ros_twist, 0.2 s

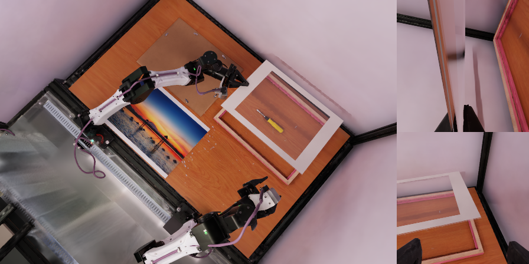R 269 -387 384, 90 -24 -37, -26 -97 0, 62. L 561 -80 158, 30 -95 -3, -19 -3 -98, 3. Camera 110 -227 1357, 14 13 -98, 67 -74 0

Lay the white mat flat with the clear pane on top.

right_twist: {linear: {x: -0.001, y: 0.002, z: 0.002}, angular: {x: -0.01, y: -0.02, z: -0.02}}
right_gripper: {position: 0.062}
left_twist: {linear: {x: 0.004, y: 0.001, z: 0.019}, angular: {x: -0.01, y: -0.05, z: 0.02}}
left_gripper: {position: 0.000}
